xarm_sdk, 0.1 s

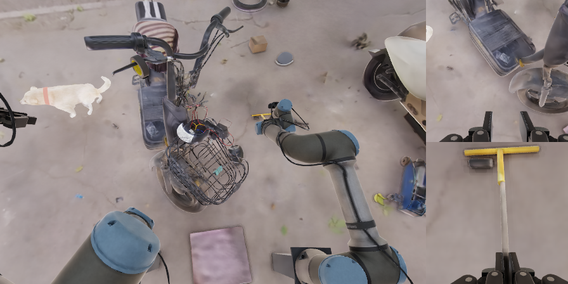R 840 -363 171, 17 1 -99, 7 -100 0, 9. L 394 560 942, 42 -17 -89, -37 -93 0, 32. Camera 77 21 1467, 43 1 -90, 2 -100 0
right.set_servo_cartesian([840.1, -363.2, 171.4, 179.7, -9.9, 4.2])
right.set_gripper_position(84)
left.set_servo_cartesian([394.1, 559.9, 942.4, 180.0, -26.9, -21.7])
left.set_gripper_position(307)

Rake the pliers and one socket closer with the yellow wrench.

right.set_servo_cartesian([824.8, -363.7, 173.5, 179.7, -9.9, 4.2])
right.set_gripper_position(0)
left.set_servo_cartesian([394.1, 559.7, 942.2, 180.0, -26.9, -21.8])
left.set_gripper_position(305)
